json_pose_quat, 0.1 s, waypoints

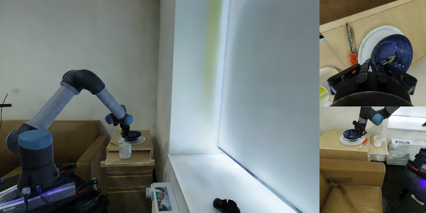R 712 211 73, 29 11 -95, 89 33 31, 18. Camera -216 -844 527, 80 59 -13, 60 -80 1
{"arm": {"position": [0.712, 0.211, 0.073], "rotation": [0.089, 0.567, 0.809, 0.127], "gripper": 0.018}}

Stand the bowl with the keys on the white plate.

{"arm": {"position": [0.711, 0.211, 0.072], "rotation": [0.088, 0.567, 0.809, 0.126], "gripper": 0.034}}
